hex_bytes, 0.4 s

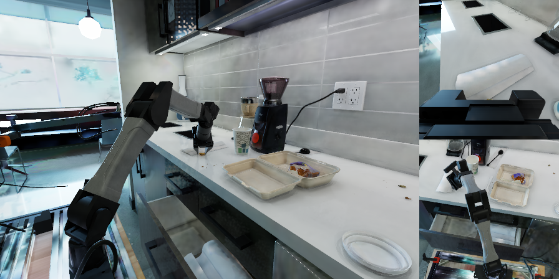R -39 275 920, -14 63 76, 99 2 17, 33. Camera 287, 0 23 97, 100 1 0

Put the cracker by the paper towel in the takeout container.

7FA80E80C7DF7F5800B09
